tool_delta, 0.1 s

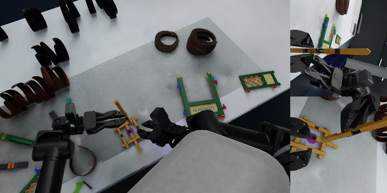R -17 777 167, -59 73 34, 64 17 75, 26. L -88 718 197, 98 9 19, 21 -22 -95, 12. Camera 872, 0 93 38, 100 0 0

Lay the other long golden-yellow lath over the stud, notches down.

R509501496514507493499 L500500500500500500488
